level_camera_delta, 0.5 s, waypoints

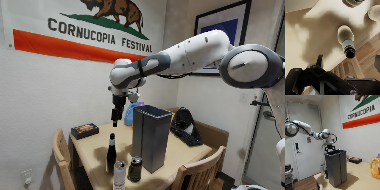R -121 278 644, -5 100 4, -9 4 -100, 87. Camera 569, 1 17 99, 100 -7 0

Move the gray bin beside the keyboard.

R597408511497560495501
